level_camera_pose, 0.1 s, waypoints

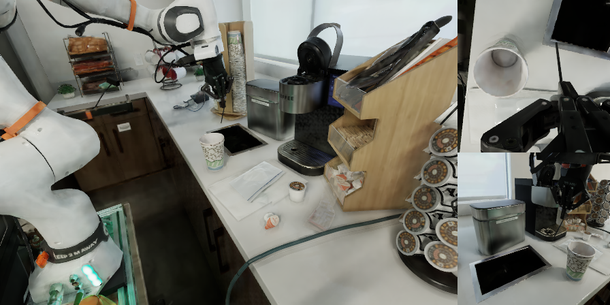R -47 264 810, 11 99 3, 78 -11 62, 2. Camera 487, -5 49 87, 100 9 0
R488566452511599503578489562002

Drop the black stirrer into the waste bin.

R496571472510599509576486564000
